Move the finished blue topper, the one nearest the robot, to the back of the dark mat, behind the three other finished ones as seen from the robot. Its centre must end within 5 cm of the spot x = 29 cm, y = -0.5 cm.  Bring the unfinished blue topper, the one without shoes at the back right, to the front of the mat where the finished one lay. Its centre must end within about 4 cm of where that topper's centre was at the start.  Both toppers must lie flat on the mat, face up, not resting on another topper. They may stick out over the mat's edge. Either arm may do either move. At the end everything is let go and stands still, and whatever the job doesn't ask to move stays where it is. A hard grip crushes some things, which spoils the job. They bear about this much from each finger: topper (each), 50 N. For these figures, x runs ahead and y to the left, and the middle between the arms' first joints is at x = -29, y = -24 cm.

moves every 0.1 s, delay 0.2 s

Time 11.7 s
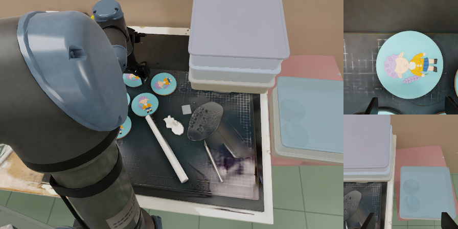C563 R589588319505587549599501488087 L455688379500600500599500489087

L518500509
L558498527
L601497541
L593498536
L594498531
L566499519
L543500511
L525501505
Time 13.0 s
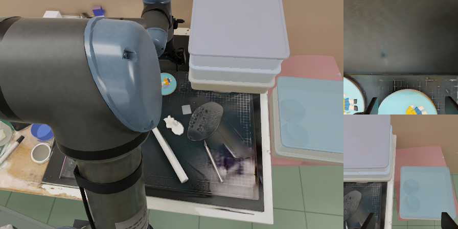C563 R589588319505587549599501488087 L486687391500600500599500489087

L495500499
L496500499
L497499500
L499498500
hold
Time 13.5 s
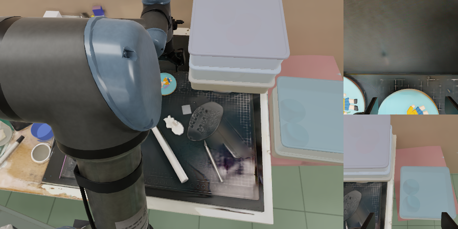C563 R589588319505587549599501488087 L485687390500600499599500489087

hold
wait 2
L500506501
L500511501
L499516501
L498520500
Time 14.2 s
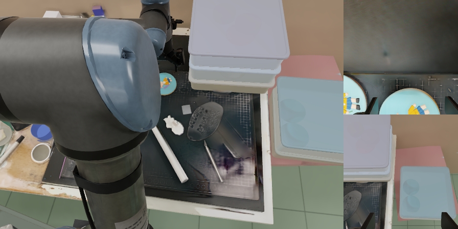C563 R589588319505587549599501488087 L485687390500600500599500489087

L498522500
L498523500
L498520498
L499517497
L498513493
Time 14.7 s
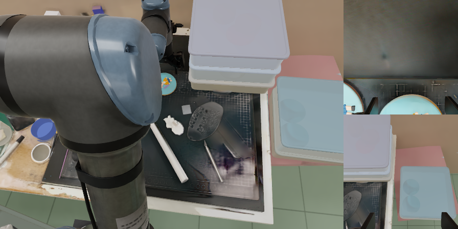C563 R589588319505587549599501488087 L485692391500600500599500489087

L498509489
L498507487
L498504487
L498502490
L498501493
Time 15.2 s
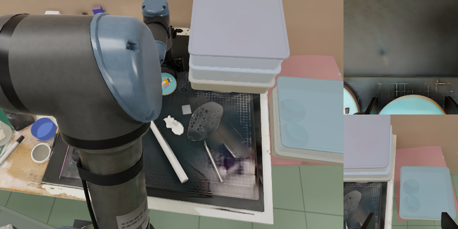C563 R589588319505587549599501488087 L484695389500600500599500489087

L499501495
L499501497
L499501498500500500486
L499501499500500500486
L499500499500500500486
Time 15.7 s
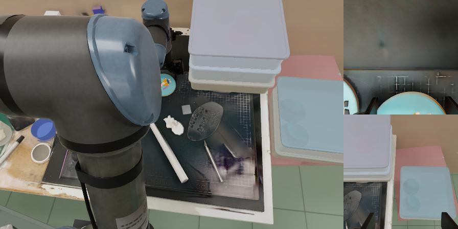C563 R589588319505587549599501488087 L484695386500600500599500489087

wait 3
L500498500
L500495500
L500490500
L500486500
L500482500
L500480499
L499479498
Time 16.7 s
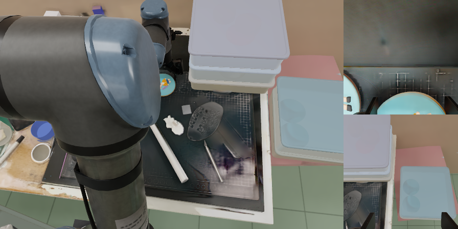C563 R589588319505587549599501488087 L484694386500600500599500489086

L498479496
L498484497
L499489498
L500494499
L500497499
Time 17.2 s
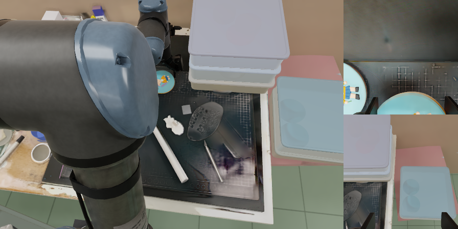C563 R589588319505587549599501488087 L483688385500600500599500489086

hold
hold
hold
hold
hold
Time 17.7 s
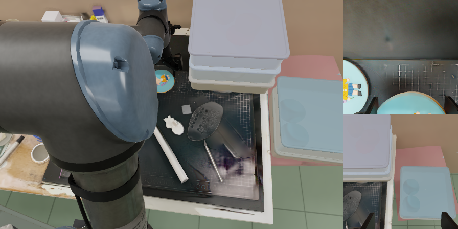C563 R589588319505587549599501488087 L483687385500600500599500489086

L496500497
L485497487500499500490
L469493470500498500490
L451489450500496500490
L438488429500494500490
L430490408500493500490
L428495391501492500490
L446498412501493500490
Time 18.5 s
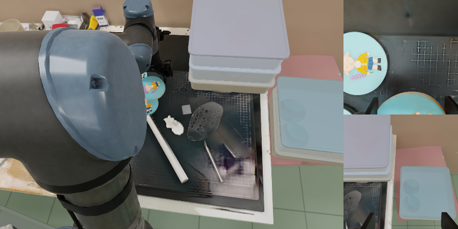C563 R589588319505587549599501488087 L475685376500600500600500491086

L451504405501493500490
L459509401500493500490
L464514395500492500490
L471518397500493500490
L479520409500493500490
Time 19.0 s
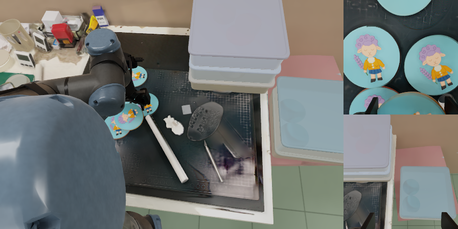C563 R589588319505587549599501488087 L455684345500600500600500499086

L487517430500495500490
L493512454500497500490
L497508473
L498504486
L499502494
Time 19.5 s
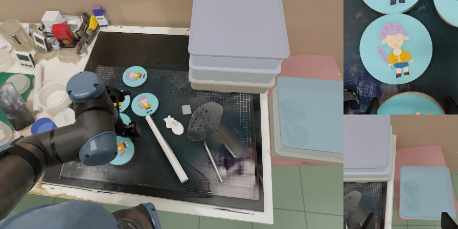C563 R589588319505587549599501488087 L449689320500600500600500505086

L499501498
hold
hold
hold
L500505500
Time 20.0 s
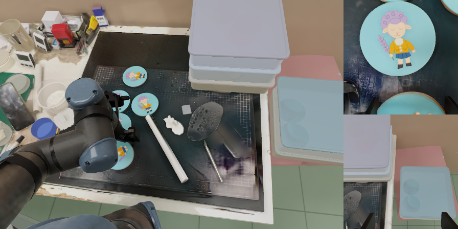C563 R589588319505587549599501488087 L449690317500600500600500506086

L500509500
L500514500
L500516500
L500514500
L500511500
L501509500
L501507500
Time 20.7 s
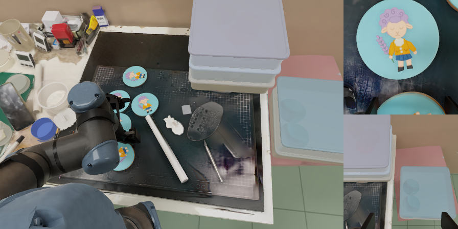C563 R589588319505587549599501488087 L449693317500600500600500506086

L501505499
L501504499500500500514
L500502499
hold
hold
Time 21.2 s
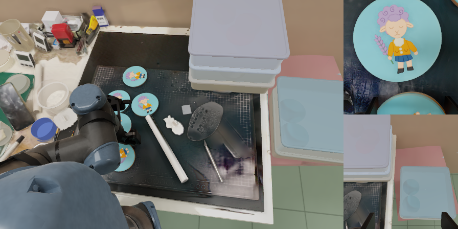C563 R589588319505587549599501488087 L449695317500600500600500506086

L500499502
L500498505
L500494506
L500491508
L500487507
L500483507
L500481505
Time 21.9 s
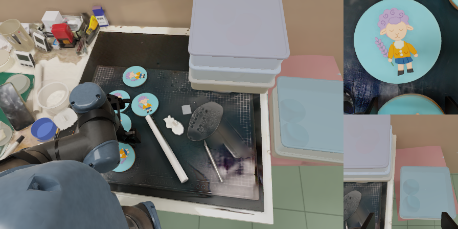C563 R589588319505587549599501488087 L449695318500600500600500506087

L500480504
L500484503
L500489502
L500493502
L500496501
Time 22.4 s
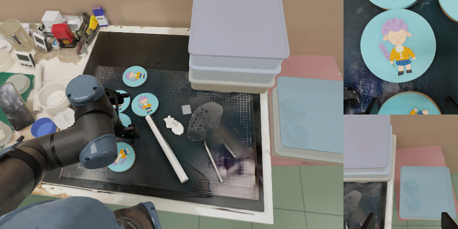C563 R589588319505587549599501488087 L449690320500600500600500506087

L500498501
hold
hold
hold
hold
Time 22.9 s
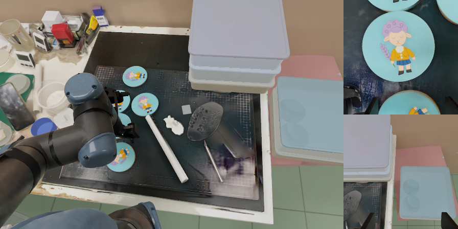C563 R589588319505587549599501488087 L449688320500600500600500506087

L500494502
L499478505
L498456507
L498433507
L499417502
L501413496
L502425493
L502447492
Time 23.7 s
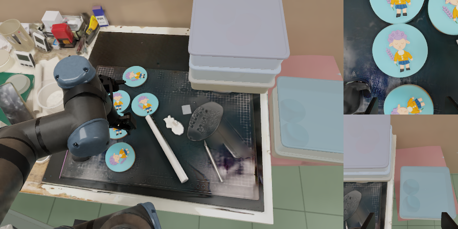C563 R589588319505587549599501488087 L448674322500600500600500506087

L502468494
L501484496
L501493498
L500497499
hold
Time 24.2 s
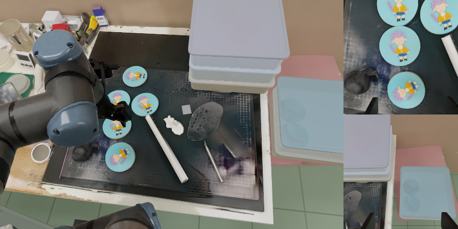C563 R589588319505587549599501488087 L449659320500600500600500506087

hold
hold
hold
hold
hold
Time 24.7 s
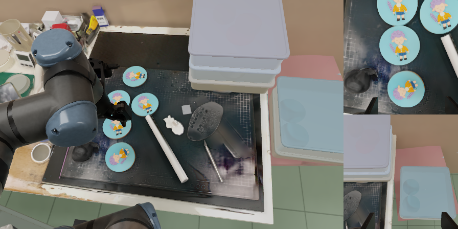C563 R589588319505587549599501488087 L449658320500600500600500506087

hold
hold
hold
hold
hold
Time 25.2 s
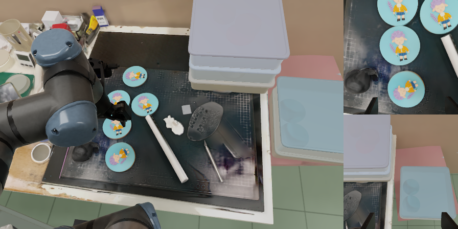C563 R589588319505587549599501488087 L449658320500600500600500506087

hold
hold
hold
hold
hold
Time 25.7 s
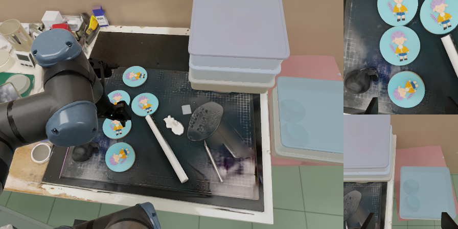C563 R589588319505587549599501488087 L449658320500600500600500506087

done
